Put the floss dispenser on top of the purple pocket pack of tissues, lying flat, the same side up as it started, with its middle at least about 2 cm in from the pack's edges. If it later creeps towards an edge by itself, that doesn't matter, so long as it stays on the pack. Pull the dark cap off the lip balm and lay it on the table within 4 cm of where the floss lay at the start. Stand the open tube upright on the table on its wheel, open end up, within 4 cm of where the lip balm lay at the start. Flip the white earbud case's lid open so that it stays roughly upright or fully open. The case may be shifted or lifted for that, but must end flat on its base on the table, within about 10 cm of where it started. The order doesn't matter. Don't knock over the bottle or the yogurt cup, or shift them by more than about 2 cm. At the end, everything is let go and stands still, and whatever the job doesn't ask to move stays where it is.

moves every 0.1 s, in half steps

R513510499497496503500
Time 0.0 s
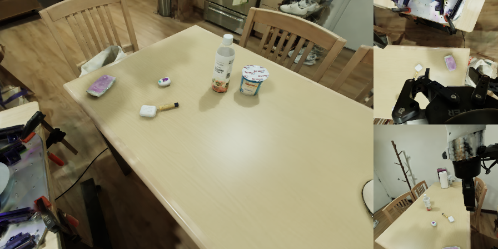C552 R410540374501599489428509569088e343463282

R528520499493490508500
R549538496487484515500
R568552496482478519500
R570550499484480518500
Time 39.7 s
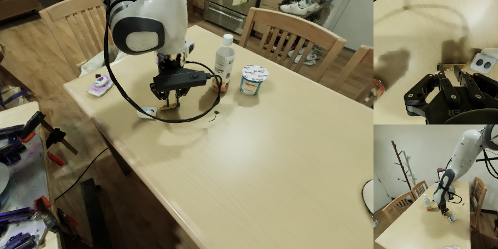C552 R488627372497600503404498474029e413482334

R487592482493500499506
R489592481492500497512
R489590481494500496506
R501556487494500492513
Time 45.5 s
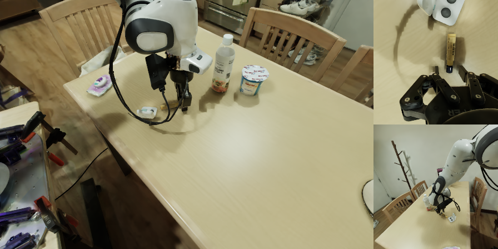C552 R496631374500600500473500596050e410490347

R496496500
R496496500
R496496500
R496496500
R496496500
R496496500
R496496500
R496496500500502500460
R496496500500502500460
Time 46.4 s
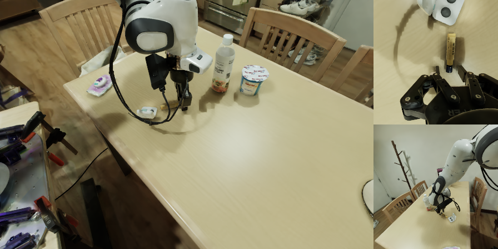C552 R497630375500600500473500596042e410490347

R495496498500502500460
R495498498500502500463
R495498498498502501473
R497500497498500501483
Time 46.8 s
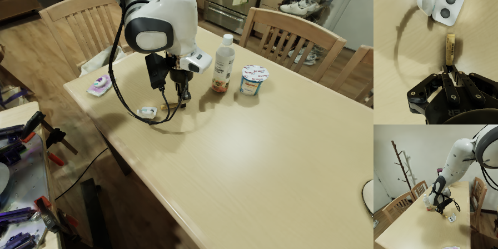C552 R496630375500600500473500596015e410490347

R497500499498500501485
R498500496498502501485
R500500496498502501485
R500500496
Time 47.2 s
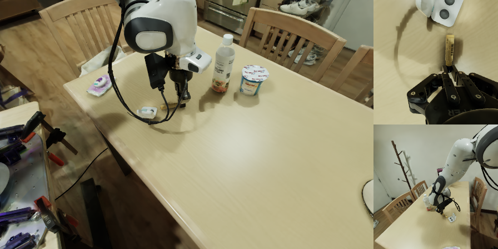C552 R496630375500600500473500596015e410490347

hold
hold
hold
R502490499
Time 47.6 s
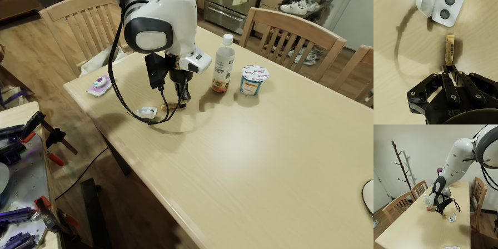C552 R496630374500600500474500597015e410490347

R504482500
R501466508
R500452515
R484448538
